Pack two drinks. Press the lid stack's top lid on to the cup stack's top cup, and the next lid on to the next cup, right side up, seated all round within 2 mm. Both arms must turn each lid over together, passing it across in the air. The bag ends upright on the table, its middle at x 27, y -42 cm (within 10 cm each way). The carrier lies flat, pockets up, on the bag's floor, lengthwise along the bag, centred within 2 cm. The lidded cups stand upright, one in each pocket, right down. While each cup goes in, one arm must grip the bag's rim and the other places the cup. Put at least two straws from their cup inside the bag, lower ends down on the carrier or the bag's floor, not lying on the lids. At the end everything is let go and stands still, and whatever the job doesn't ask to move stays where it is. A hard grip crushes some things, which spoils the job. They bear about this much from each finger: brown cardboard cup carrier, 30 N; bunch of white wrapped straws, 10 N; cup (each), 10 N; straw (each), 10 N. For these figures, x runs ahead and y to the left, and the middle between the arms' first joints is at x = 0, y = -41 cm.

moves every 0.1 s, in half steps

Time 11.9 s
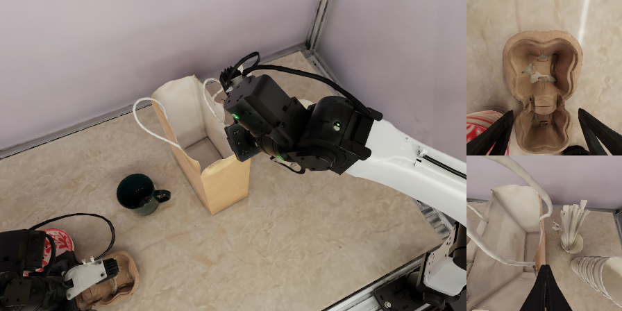C564 R501623328463573558585502552002 L420675255517598506547497412094

L502538505495502511500
L503536503495500511500
L501530503496500509495
L499526502496498509495
L497520501497498507494
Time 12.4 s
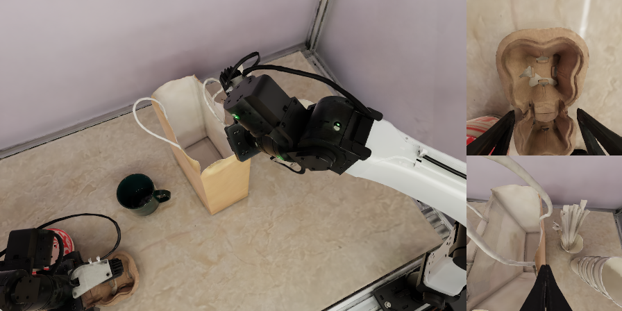C564 R501623328463573558585502552002 L421678256515599505546497411090

L497520501497498507494
L498520499497498507495
L498520499497498507494
L500518500497500507494
L500510500498500504494
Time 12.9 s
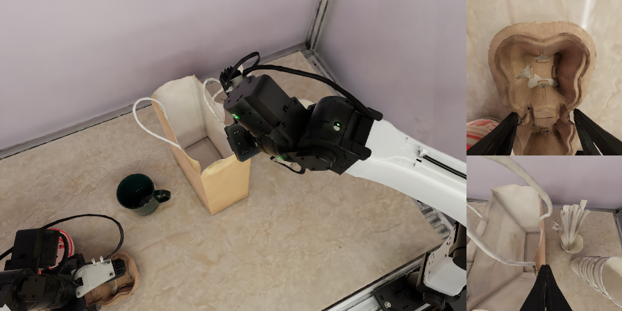C564 R501623328463573558585502552002 L421680256513599504546497411080

L499504502499500502494
L497500501500500500494
L498498499500500500494
L500498500500500500494
L501498498500500500494
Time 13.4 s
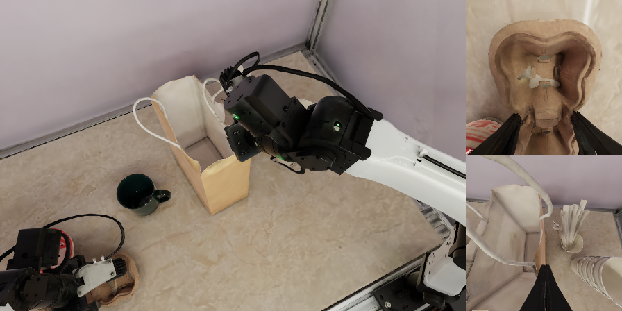C564 R501623328463573558585502552002 L421680256512599504546498411073

L500498500500500500495
L500498500500500500495
L501498498500500500507
hold
hold
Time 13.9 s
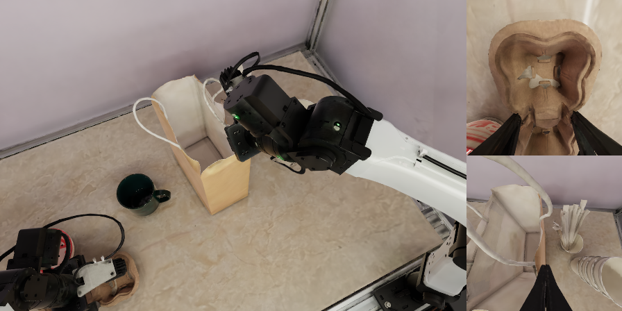C564 R501623328463573558585502552002 L421680256512599504546498411072

hold
R503488484497486503500 L500474500
R506478468495472506500 L500448500
R509466451492456507500 L502412501503500497500
R513458444492448512500 L504380502507500494500
R520464443491446514500 L511358490512498484500
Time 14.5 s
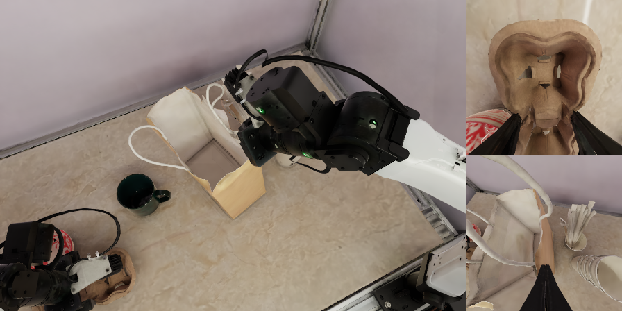C564 R504617322451574547574506567002 L421671257512599505546499411072

R526478439490444513500 L521348479515498472500
R517494431490442508500 L534348465520498456500
R502500424492438507500 L537350458522498446500
R486508416496436505500 L545352455528498440500
R480516414497434503500 L552350458532500435500
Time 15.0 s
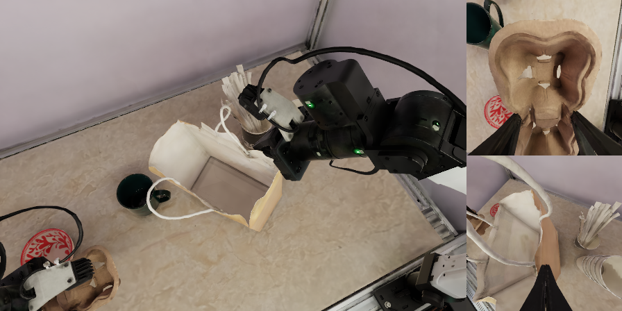C564 R509614310437574526549512586002 L424647253532593518550500414072

R478518413498436504500 L558346461534502432500
R477514410498436504500 L559342463536504431500
R478512404498434504500 L565342468535504434500
R477508401498432504500 L572342472536504437500
R479508402497432505500 L585348482531506446500
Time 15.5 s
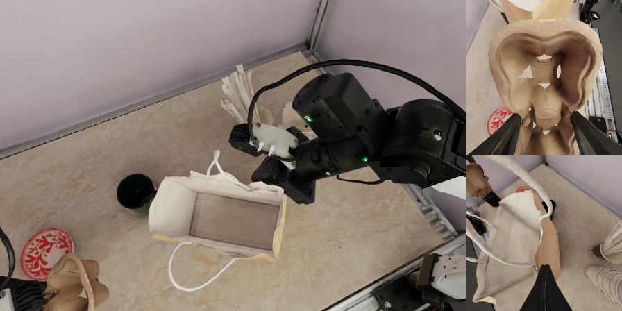C564 R508615297433574505521512597002 L431626247557576532552498414072

R481506403497434505500 L591354489526504453500
R479504402497434505500 L598370503517504464500
R479504402497434505500 L605384511510504474500
R475506405497434505500 L605402524505504485500
R473514410496434505500 L600414535503502493500
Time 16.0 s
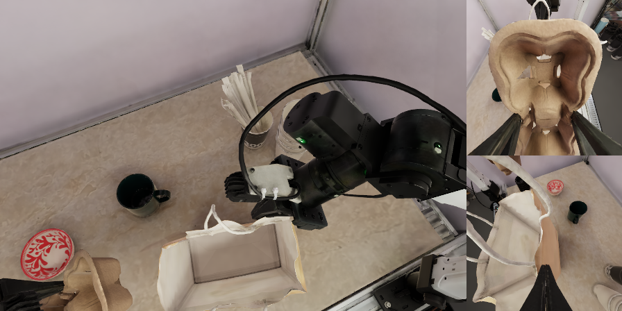C564 R507615280436574479481512598002 L451603247570562535547497412072

R471530443492448503500 L591434546497498501500
R470540475488462501500 L585448555495494506500
R465540508481478498500 L573454551496494509500
R461534528476486495500 L566458544496494509500
R460536543469492490500 L537472526497492507500
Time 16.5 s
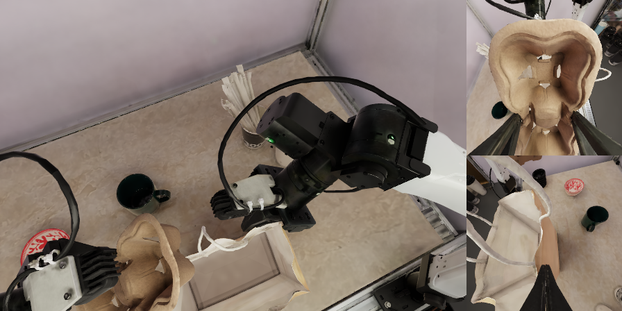C564 R503619279442573465465517592002 L468594256568566532544498410072

R464536545466494489500 L515486511496492505500
R469534539463494490500 L496496498497492503500
R473530534461494489500 L496490498
R482524516468494492500 L497486501
R488518501476494495500 L499484502505500498500
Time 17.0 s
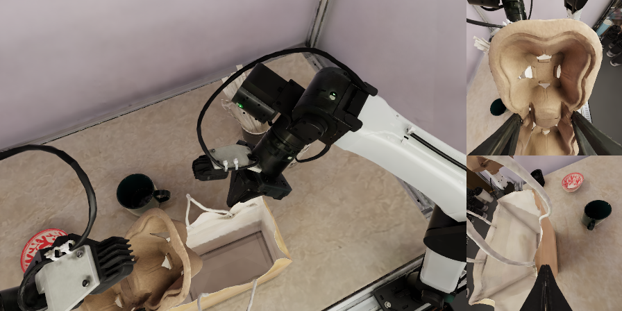C564 R498623289446571455466531589002 L469595256565569532548496412072

R497516488482494496500 L501484503506500496500
R496514489486496496500 L501488503
R493514492488496497500 L503496503
R489514495489496499500 L504498502
R488514497491498500500 L504498502
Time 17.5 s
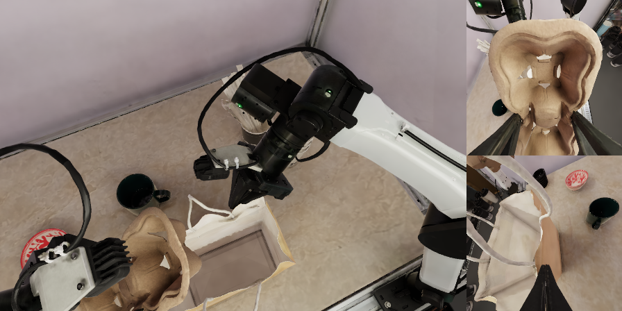C564 R499623288447570451466535587002 L469594256565568533548497412072

R492512498494498499500 L504498502
R496510500
R497508501
R499506502 L501496498
R498506504 L502496496
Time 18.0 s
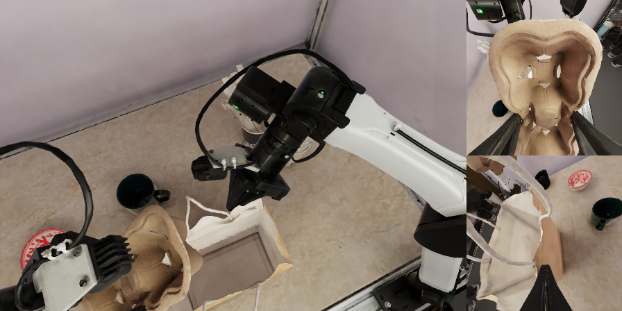C564 R498624287448568448465538585002 L469594257566568533548497412072

R498506504 L500496496
R498506504 L500496496
R498506504 L500496496
R500504504 L500496496
R500504504 L499496497
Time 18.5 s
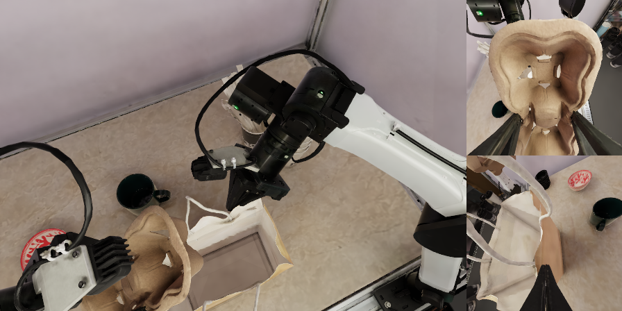C564 R498624287448567448464538585002 L469594256566567533547497412072

R501504503
R501504503
R501504503
R501504503
R501504503
R501504503
R499504502
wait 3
L500504500
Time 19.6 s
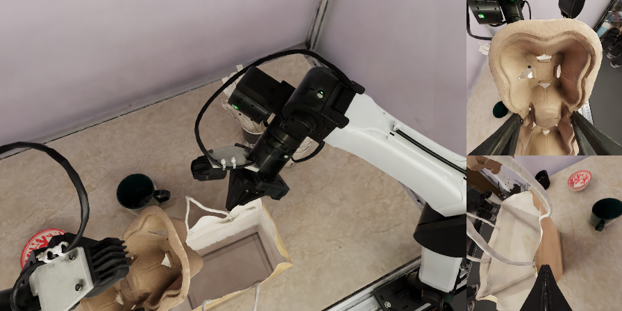C564 R498624287447567448464538585002 L469593256566567534547497412072

L500504500
hold
L526506510499502502500
L552508522500504500500
L576512535
L587520549500502500500
L577522557
L567532560502496505500
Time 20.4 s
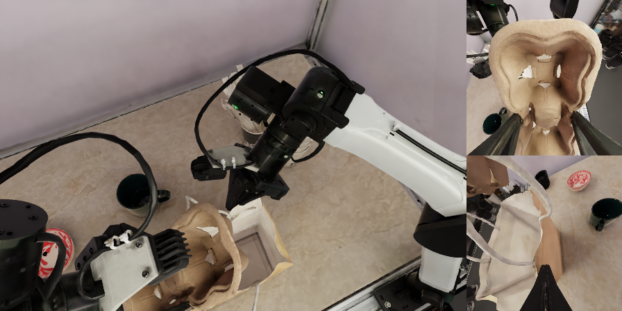C564 R497624287447568448464538585002 L483595259569567528541495409072

L563544555500494509500
L556546550501494512500
L548566544500494515500
L540576543501492518500
L531576538501492518500
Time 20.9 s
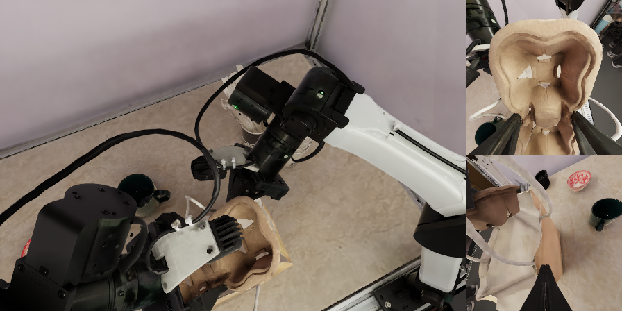C564 R497624287447568448464538585002 L493605263564573525541495409072

L524588533500492520500
L519594531502494521500
L515594529502494521500
L509592524504494520500
L508580521508494517500
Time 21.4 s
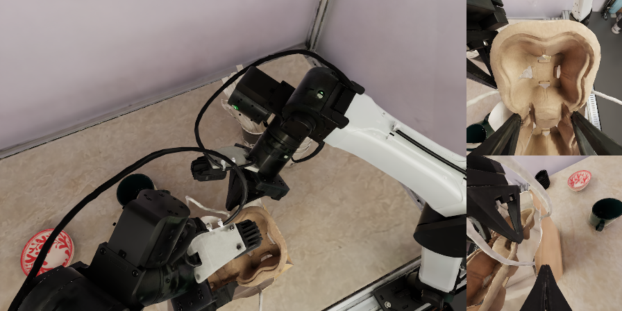C564 R498624287448568448464538585002 L496623265555581520542495409072

L504572520509496515500
L501566516508496517500
L501564516510496516500
L500556513509496515500
L499572511507498519500
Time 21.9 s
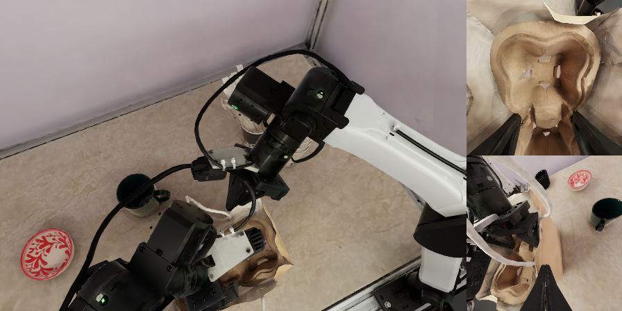C564 R498624287448568448464538585002 L496638265547586519543496410072

L499572513506498520500
L500568513506498520500
L499582511502498525500
L499598511499498530500
L498594510498498528500
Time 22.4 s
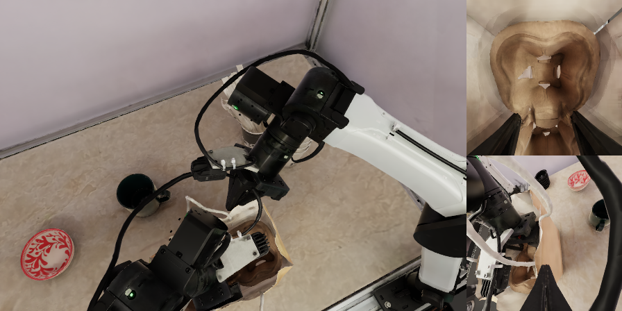C564 R498624287448568448464538585002 L496647265538591519543501410072

L495604506495498531500
L491606505494496532500
L493584506496498527500
L492594503496498529500
L491592500496498529500
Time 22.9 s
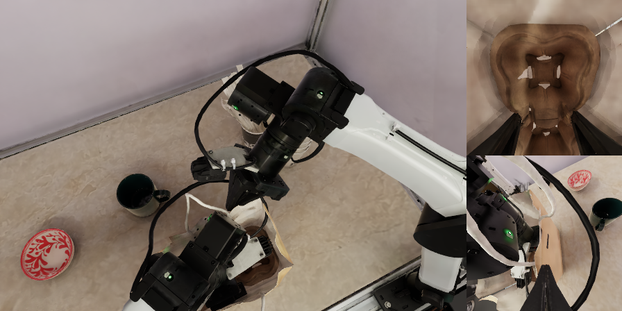C564 R498624287448568448464538585002 L496660266526595516543504410072

L491580500497498525500
L492580498495498524500
L490574498495496524500
L488572497494496522500
L489568495494496522500
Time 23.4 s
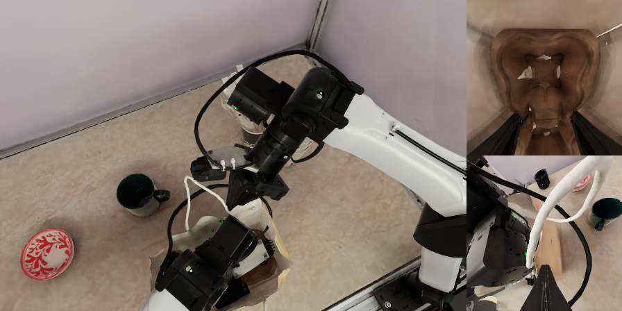C564 R497625287448568449464537586002 L496669267518597515543506410072

L486562496493496519500
L485558495493496519500
L484558492492496516500
R503496499 L484558492492496516500
R503496499 L485554493492496516500
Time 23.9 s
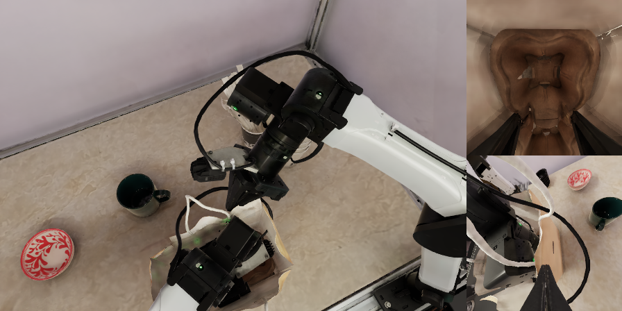C564 R497625287448568448464538585002 L496674267513598514543507410072

L485548493493496515500
L488542492494496513500
R500496500 L488534492494498513500
L488530492497498512500
L488530492497498512500
L488530492497498512500
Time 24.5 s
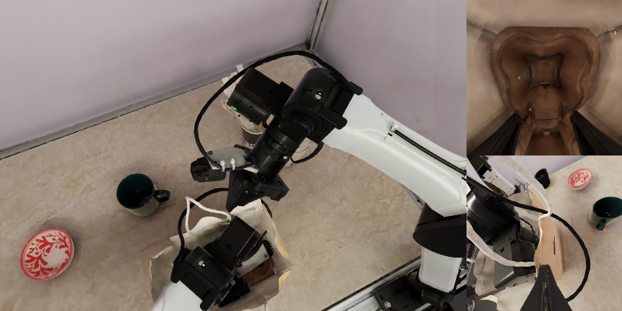C564 R498625287448568448464538585002 L496676267512598513543507410072

L488530492497498512500
L490528493495498511500
L490522493496498509500
L492514494497500505500
L494512493
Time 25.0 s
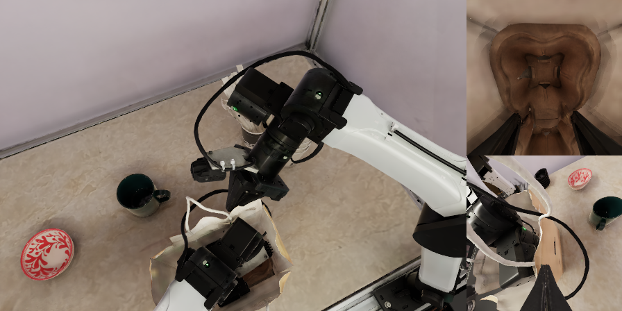C564 R498625287448568448465538585002 L495678267508599513543508410072

L494512493
L494512493
L494510493
L494510493
L494510493
L496510494
L496510494
L496510494
L496510494
L496510494
L496510494
L496510494
L496510494
L496510494
L496510494
L496510494497500503514
L496510494497500503507
L495508496497500501505
L496508498
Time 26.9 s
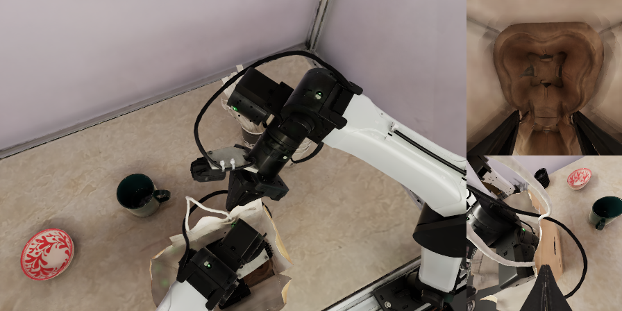C564 R498625287448568448465538586002 L495678266508599513543509410077

L496506498
L496508498
L497484497500500496500
L497462497502500490500
L498426495505502480500
L499390497510502469500
L503344497514504456500
L506298505521504446500
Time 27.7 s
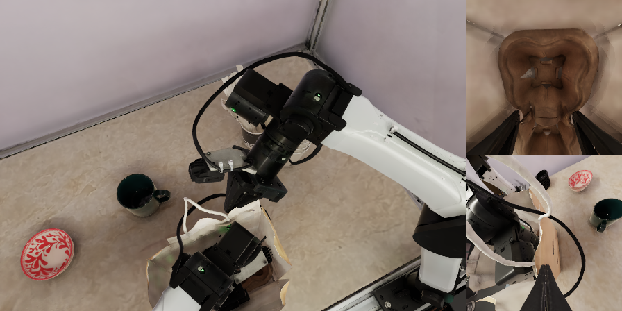C564 R496625287447567448464537585002 L495675262514599509543502410077

R505500503 L506258516527502437495
R510502498 L509232528536502431495
R508498493 L509228528535504433495
R501494494 L510244516530506439494
R498492495497498505500 L504256502525508446495
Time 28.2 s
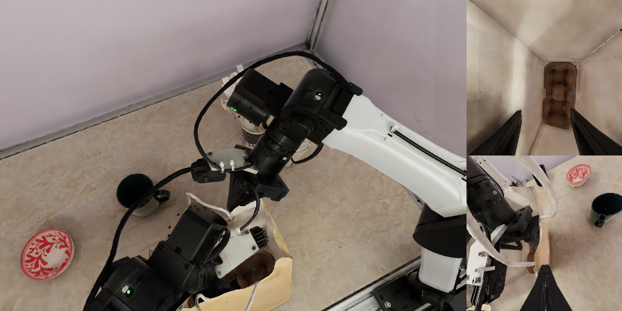C564 R498626287449570450466538586002 L496640267541589521546500411069

R495492496497498505500 L493262490522508448494
R495492496497498505500 L462272472521508450494
R497494497497498505500 L438282458520506452495
R499496497 L392334433516508461494
L359360409518508466494
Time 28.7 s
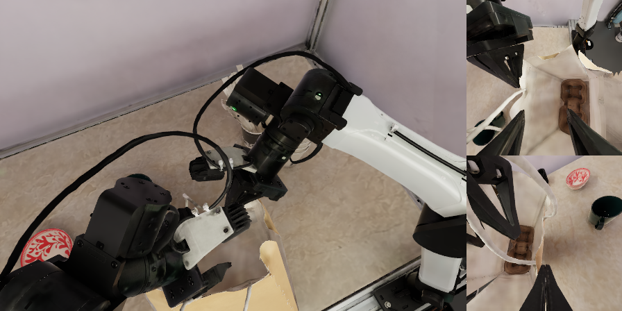C564 R497625287448569449466538586002 L493616269557577527547496412061

R503500497501496503507 L328384386520510472494
R503498497 L330394386526510472494
R503498497 L351422398528512478494
R503500497 L362452408525512485494
R503500497497502497537 L367486412519506498494
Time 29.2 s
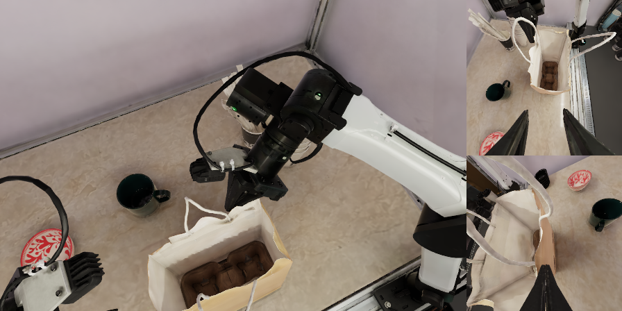C564 R497625287448568448464537586007 L454607252562572531553491415050

R503498499499502497537 L371502412516502508494
R503498499499502497526 L378522411512494521540
L383536415506490534540
L385554420499488546535
L377568428492486556509
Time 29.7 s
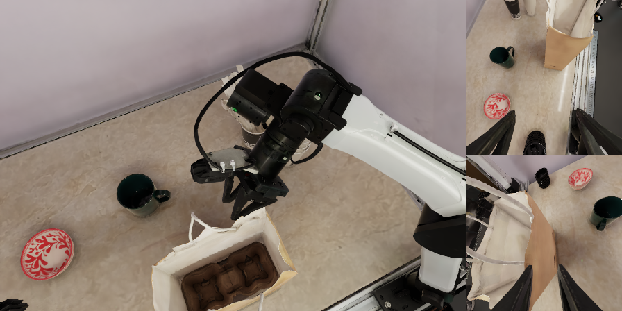C564 R498625287449568448464538585038 L429619238547583530563493423091

R499498502501502503500 L375582432483490560506
R499498502502502505500 L372590434476494562500
R506474505504502511500 L375594438472504562500
R513448510506500516500 L372598443467512562500
R518420517507500519500 L382602455472516555500
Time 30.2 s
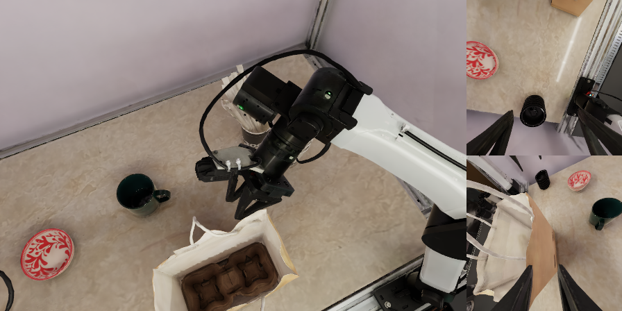C564 R499622287446568450465536586038 L409641224519598505567491426094

R525400518506500520500 L391606465477518549500
R537408491515498520500 L415594483491514538500
R544440463522496515500 L436576499504512528500
R548474443528494506500 L455536517517508521500
R542478438541496510500 L465508523519506515500
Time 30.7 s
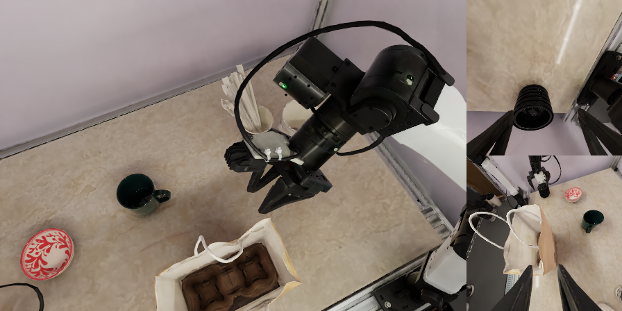C564 R509607284439567457462524590038 L399660217505599490563489423094

R528482445547496513500 L473486525521504512500
R518492456547500513500 L479482521518504508500
R498502486535502510500 L484482517516502508500
R483510508522504506500 L485480513515502507500
R472516522513506501500 L488480512515502507500
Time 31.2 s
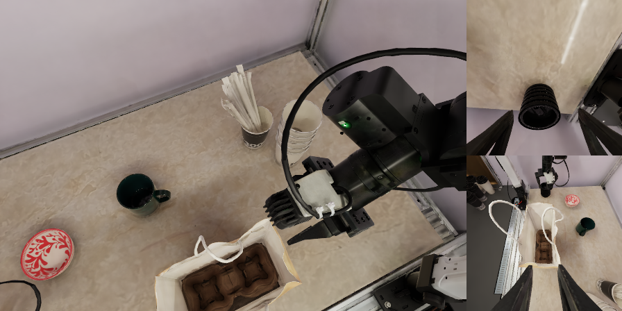C564 R516602274435569469459502591038 L397660219502600494562494422094

R470522522507504499500 L491482509511502505500
R475522517505504498500 L494486508507502503500
R475522515 L497492505
R477520511 L497496505
R481516507
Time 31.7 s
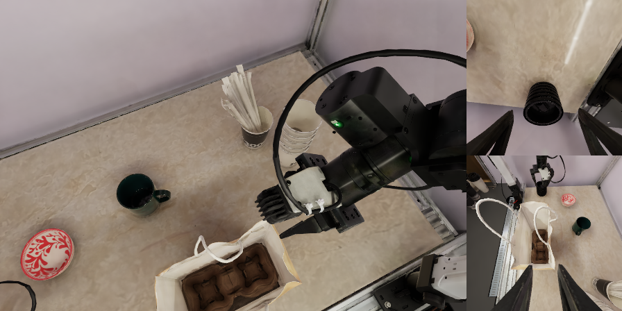C564 R514604276435570472461500592038 L396658220499600498562499421094

R488510501
R496504498
hold
R503498497
R503498497
R503498497
R503498497
R503498497
R503498497
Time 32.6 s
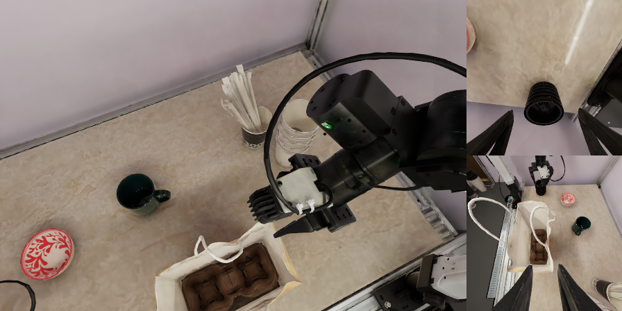C564 R512605277435571472461500592038 L396658220499600498562499421094

R503498497
R503498497
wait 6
R499520511496502498500
R495542524495506497500
R482562525495506496500
R467558524498506499500
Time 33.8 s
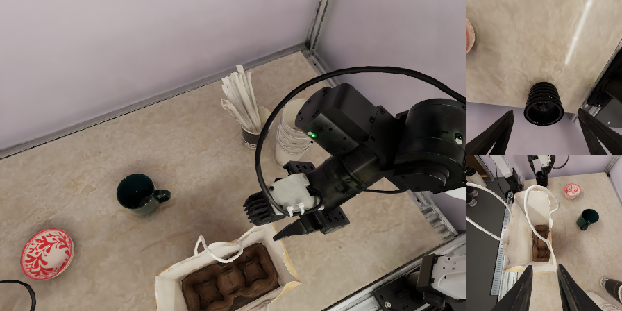C564 R513613277439574470461506592038 L396658220500600498562498421094

R464532521502506505500
R460524515506506507500
R458524509505504504500
R458526505505504503500
R463524505505504503500
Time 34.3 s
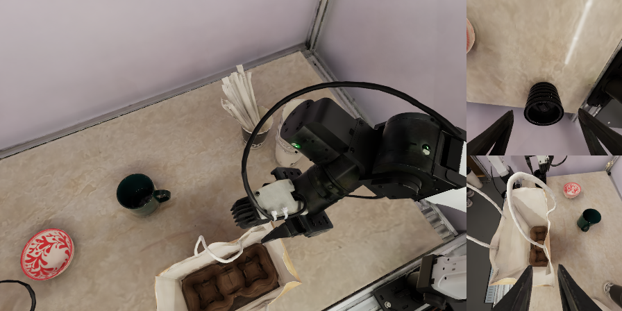C564 R509618277438573470462505592038 L396658220500600498562498421094

R465528508504504502500
R468528512504504500500
R468524512504504502500
R467524509
R470526508
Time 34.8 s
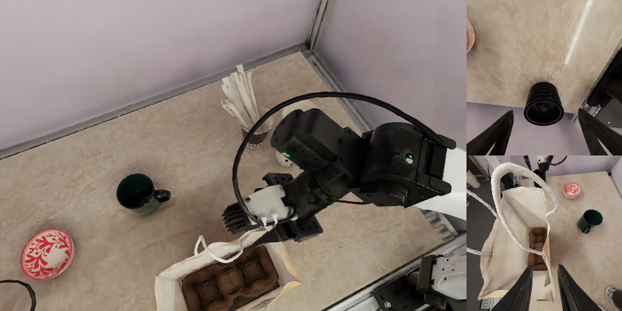C564 R506621276438573471462505592038 L396658220500600498562498421094

R470526508
R473520510504504500495
R477516511504504500495
R481514513504504500494
R483512514503504499494
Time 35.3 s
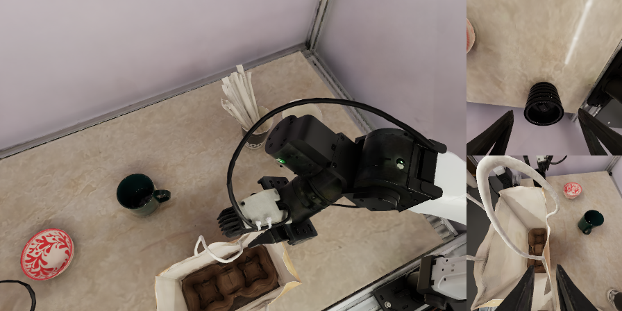C564 R504622275438573471462504593032 L396658220500600498562498421094

R484512515503504499494
R486512511503504499494
R491504509502502501494
R496496505501502503494
R499496502501500503494
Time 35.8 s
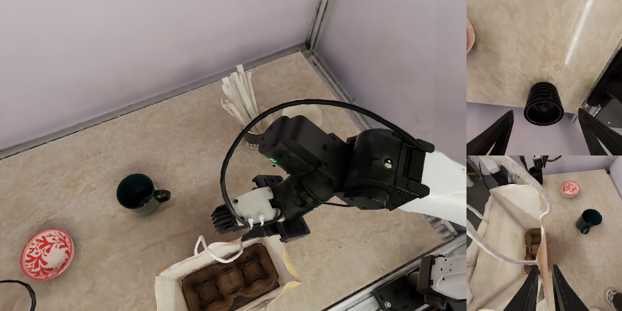C564 R502624277438573473464504593021 L396658220500600498562498421094

R500498500500500500494
R502498501500500500494
R503498499500500500494
R503498499500500500494
R503498499500500500495
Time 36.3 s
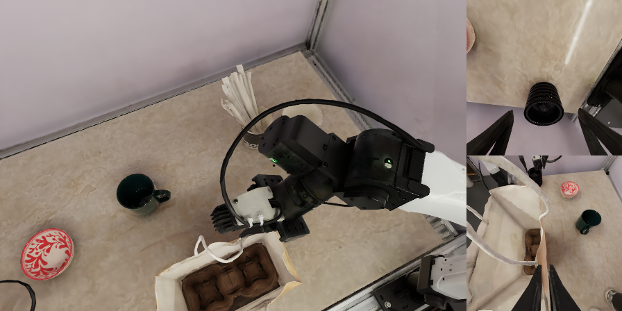C564 R502624277437573473464503593011 L396658220500600498562498421094

R503500499500500500495
R503498499500500500495
R503500499500500500495
hold
hold
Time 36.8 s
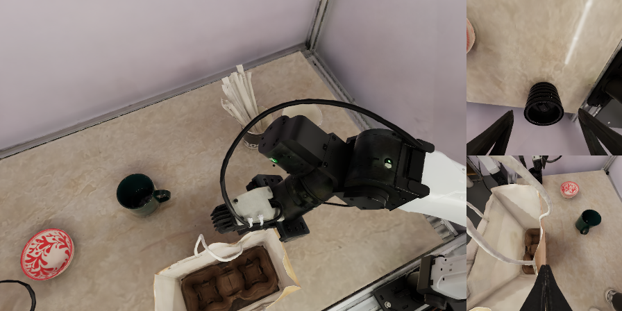C564 R502624277437573473464503593002 L396658220500600498562498421094

hold
hold
R503500499500500500507
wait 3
R503490499498498499500
R500482500496496498500
R500474500495496497500
R500466500493494497500
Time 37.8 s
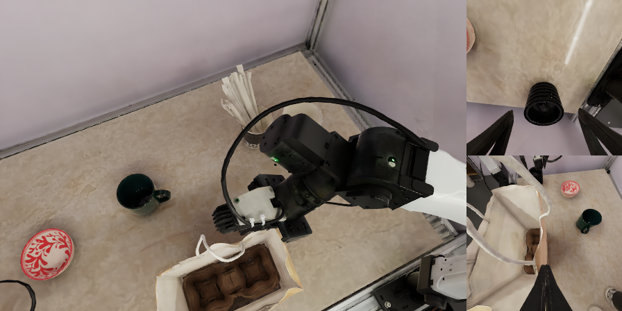C564 R503622277438574473464504593002 L396658220500600498562498421094

R497474501494494499500
R496482498494494499500
R498490499496494500500
R496492500497494501500
R495492502497494501500
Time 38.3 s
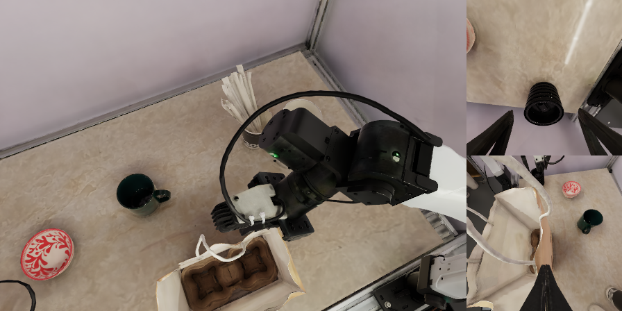C564 R503621276439574471463506593002 L396658220500600498562498421094

R495494502497494501500
R495494502
R497494501
R498494499
R498494499
